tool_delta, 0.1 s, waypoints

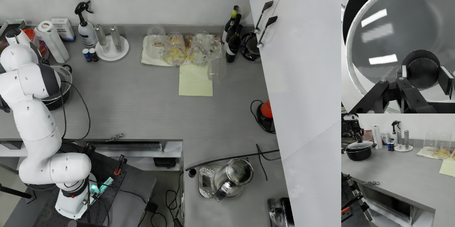R -688 1176 807, 0 100 -2, 31 2 95, 45. Camera 1360, 0 89 45, 100 0 0

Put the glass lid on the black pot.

R505509520498501500460
